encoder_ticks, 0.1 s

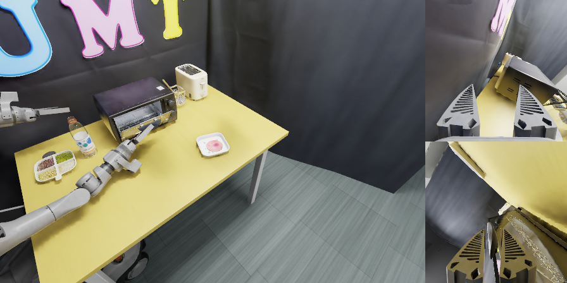R joints -75 2 -6 -99 130 -20 14, 559 -100 120, 97 18 15, -3 75 -66, 47. L joints 126 -18 -9 -166 -18 23 -12, 339 273 176, 94 3 -35, 15 -94 31, 119. Camera 184 -827 747, 55 48 -68, 65 -76 0
1195,2075,1977,917,3532,1824,2208,47,3483,1848,1947,162,1845,2314,1914,119

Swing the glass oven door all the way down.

1191,2075,1978,912,3529,1825,2206,49,3483,1848,1947,162,1845,2314,1914,119
